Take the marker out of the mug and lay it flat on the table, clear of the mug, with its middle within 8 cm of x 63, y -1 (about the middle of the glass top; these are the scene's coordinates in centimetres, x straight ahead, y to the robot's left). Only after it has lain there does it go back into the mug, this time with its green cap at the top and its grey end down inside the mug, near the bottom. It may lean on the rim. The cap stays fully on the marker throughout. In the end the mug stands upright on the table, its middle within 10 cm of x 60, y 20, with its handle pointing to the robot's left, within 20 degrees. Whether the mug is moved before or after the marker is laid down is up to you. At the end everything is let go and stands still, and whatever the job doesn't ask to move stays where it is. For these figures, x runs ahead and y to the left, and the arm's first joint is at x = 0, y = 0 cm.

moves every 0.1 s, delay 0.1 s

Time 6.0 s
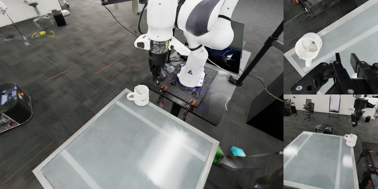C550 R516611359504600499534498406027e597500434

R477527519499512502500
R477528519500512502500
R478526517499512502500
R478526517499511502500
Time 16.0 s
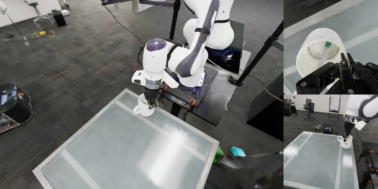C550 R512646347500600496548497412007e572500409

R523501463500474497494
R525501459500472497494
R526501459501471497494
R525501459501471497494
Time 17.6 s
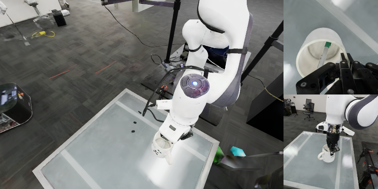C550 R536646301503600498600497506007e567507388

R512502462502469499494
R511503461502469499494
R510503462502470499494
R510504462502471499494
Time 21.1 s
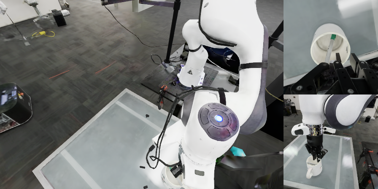C550 R539641275506600495585497552026e562515377

R492490500484526496500
R492489500484527497500
R494489501487523498500
R495489502489520498500
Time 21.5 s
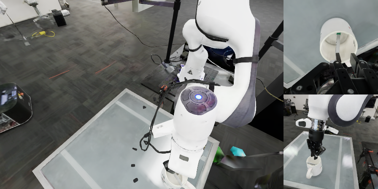C550 R535639273508598480595499532026e562513380

R499490504493514499500
R501492505495509500500
R502494506497506500500
R503494506497505501500
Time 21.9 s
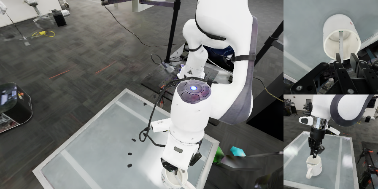C550 R534638272507596474598499522026e562512382

R502495506497504501500
R502495506498504501500
R503496506498503500500
R502496505
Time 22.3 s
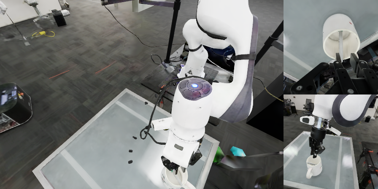C550 R534637273506596472598499519026e563511383

R501497503
hold
hold
R499501498
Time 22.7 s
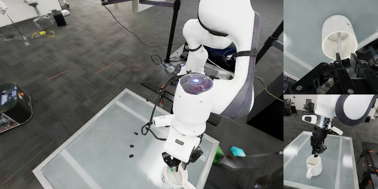C550 R535636274506595471598500518026e564510384

R500502497
R500502497
R500502497
R499502497
R499502497
R499502497
R499509496
R499516494
R499527491
R499536488
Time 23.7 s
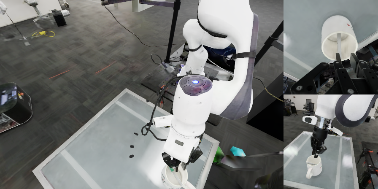C550 R535638274506595471599499517026e563511383

R499538486
R500537484
R499531485
R498527486
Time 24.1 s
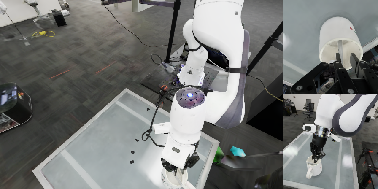C550 R536648272507595470599498516026e559516378

R497519489501498503500
R496514491501498503500
R496508493501499503500
R495505495
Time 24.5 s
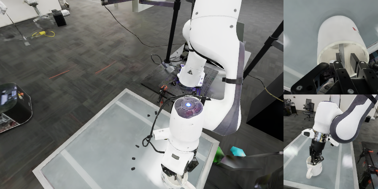C550 R536653270508595470598498517026e557519374

R495503497
R495502498
R496502498
R496502498
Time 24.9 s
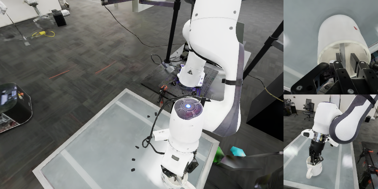C550 R536654269507595470598498517026e557520373

R497502498501500502475
R498502498501500501475
R499501499501500500478
R499501500500500500487
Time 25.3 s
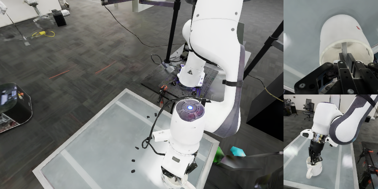C550 R535654269505595471598500518012e558520373

R500501501500500500490
R500501501500500500490
R501501501500500500490
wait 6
R501494499
R501488498
R502470495
R502452492
R503430491
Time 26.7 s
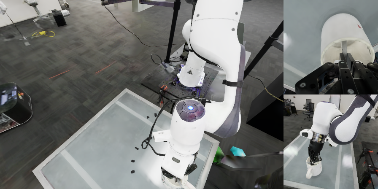C550 R535653267505595470599500517010e558520373

R504415494
R505419498
R506430501
R506455505
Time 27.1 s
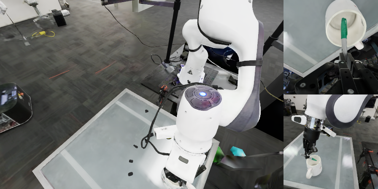C550 R534633263504595469599501517010e562514379

R506476506
R505489506502499498490
R505495506502499498490
R505495505
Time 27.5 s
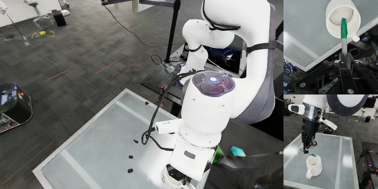C550 R535626263504595470599501517010e565511382

R504494504
R503493502
R501493502
R500495501
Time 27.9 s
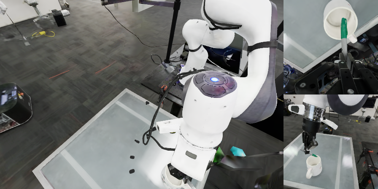C550 R536625264505596471598500518010e565511383

R500498501
hold
hold
R501502500
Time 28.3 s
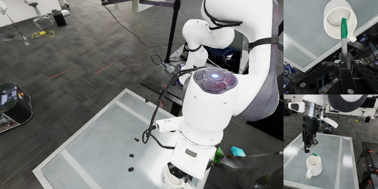C550 R536624264505596471599500517010e565510383

hold
R500502500
R500502500
R500502500
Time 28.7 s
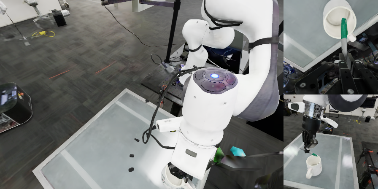C550 R536624264506595471598500517010e565510383

R500502500
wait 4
R493503503503499501490
R486505507506497503490
R473508515512495505490
